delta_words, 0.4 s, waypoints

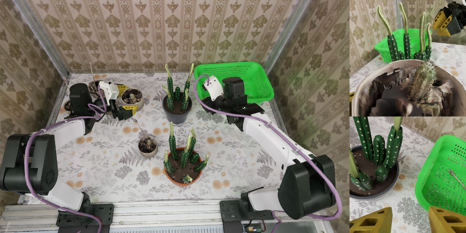R 147 634 493, -34 61 72, 82 -18 55, 35. L -159 616 472, 91 10 39, 39 1 -92, 84. Camera 840, 1 84 54, 100 -2 0

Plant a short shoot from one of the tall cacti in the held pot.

R left 28 up 22 near 34 tipaway 1 tipleft 12 open 6 L right 0 tipaway 0 close 11
